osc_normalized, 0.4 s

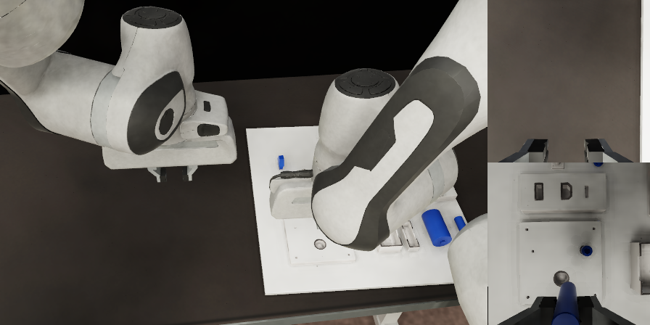R 315 -187 85, 0 -2 -100, -7 -100 2, 16. L 408 57 129, 0 0 -100, -6 -100 0, 27. Camera -98 27 708, 66 -11 -74, -14 -99 2

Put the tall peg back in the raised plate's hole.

[0.181, -0.288, 0.010, 0.008, -0.001, 0.014, 1.00, 0.000, 0.000, 0.000, 0.000, 0.000, 0.000, 0.29]
